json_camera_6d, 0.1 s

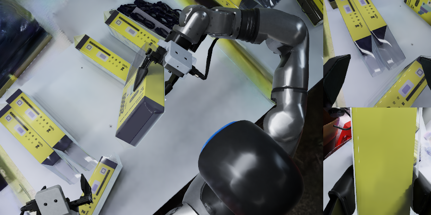R -30 -29 736, -53 84 9, -82 -48 -32, 42. L -215 169 814, -23 -62 75, 95 -31 3, 82. Camera 1017, 0 -21 -98
{"right": {"position": [-0.030, -0.029, 0.736], "rotation": [0.221, 0.243, -0.945, -0.818, -0.481, -0.315], "gripper": 0.042}, "left": {"position": [-0.215, 0.169, 0.814], "rotation": [-0.215, -0.723, -0.657, 0.950, -0.312, 0.032], "gripper": 0.082}}

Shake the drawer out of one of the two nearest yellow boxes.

{"right": {"position": [-0.021, -0.056, 0.683], "rotation": [0.240, 0.119, -0.963, -0.710, -0.655, -0.258], "gripper": 0.000}, "left": {"position": [-0.215, 0.169, 0.814], "rotation": [-0.215, -0.723, -0.657, 0.950, -0.312, 0.032], "gripper": 0.082}}
